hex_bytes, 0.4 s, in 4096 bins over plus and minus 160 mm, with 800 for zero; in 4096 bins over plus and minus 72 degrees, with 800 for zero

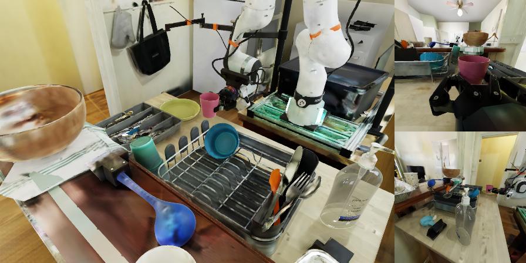R 46 504 891, -66 0 -75, -75 1 66, 66. Camera 611, 0 57 82, 100 0 0

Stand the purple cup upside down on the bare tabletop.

808804804800800800B60
